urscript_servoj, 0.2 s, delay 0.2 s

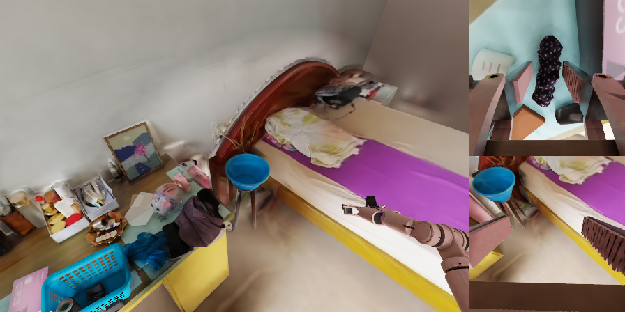R joints -101 83 116 -96 31 45 -15, 577 -459 143, 73 0 -68, 0 -100 0, 81. L joints -61 -67 63 -83 -45 71 5, 226 752 50, 1 -1 -100, 25 -97 1, 39. Torso joints 270. Base. Camera 58 -1 869, 75 0 -66, -1 -100 -1
servoj([-1.7693, 1.4470, 2.0171, -1.6835, 0.5455, 0.7825, -0.2611]) # right
rq_move(0) # right
servoj([-1.0655, -1.1624, 1.1039, -1.4511, -0.7794, 1.2361, 0.0857]) # left
rq_move(132) # left
set_torso([0.270])
set_base([0.000, 0.000, 0.0000])

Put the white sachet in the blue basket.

servoj([-0.9492, -1.0891, 0.9576, -1.6664, -0.8816, 1.4148, 0.1047]) # left
rq_move(47) # left
set_base([0.000, 0.000, -0.0013])
